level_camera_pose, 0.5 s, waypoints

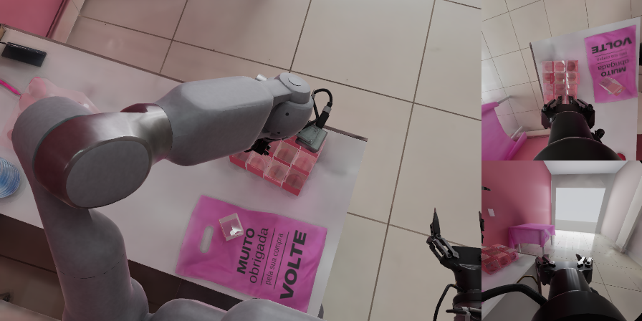R 442 964 183, 8 27 96, 100 -2 -8, 88. L 48 991 343, -6 99 13, -47 8 -88, 19. Camera 1110, 0 96 29, 100 0 0
R610741296508527596600498492088 L512748336494599513453508412019

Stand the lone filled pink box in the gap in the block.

L506739340494599514453509412020
